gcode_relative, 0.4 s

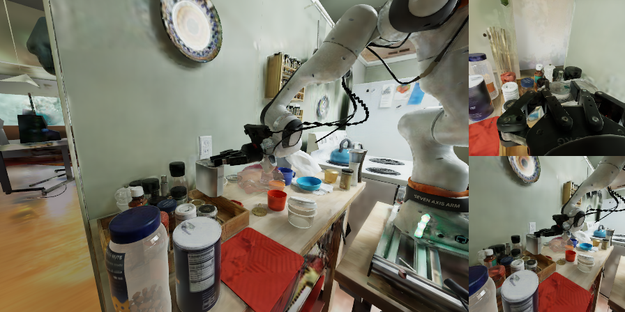R 502 449 199, 31 94 -14, 95 -32 1, 42. Camera 51 766 333, 73 -65 -21, -66 -75 2

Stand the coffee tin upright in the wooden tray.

G91 G1 X5.9 Y0.5 Z-34.3 A0.0 B0.0 C0.0 S1.8
